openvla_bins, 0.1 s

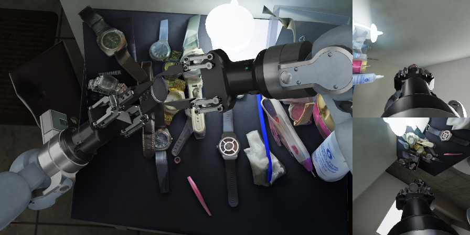R -18 -46 850, -81 8 58, 20 97 15, 43. L -33 -44 861, 76 -51 -40, -58 -24 -78, 43. Camera 1101, 0 -30 -95

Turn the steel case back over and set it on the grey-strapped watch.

128 129 128 128 128 128 147 128 128 128 128 128 128 97
